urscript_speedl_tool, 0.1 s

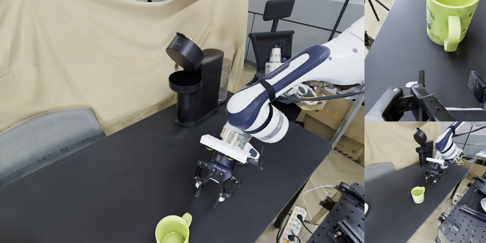R 72 592 360, -43 66 -62, -80 3 60, 56. Camera 663, 0 63 78, 100 0 0

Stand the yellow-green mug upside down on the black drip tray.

speedl(in_tool([0.020, 0.000, 0.022, 0.00, 0.11, -0.01]), a=5)
rq_move(88)
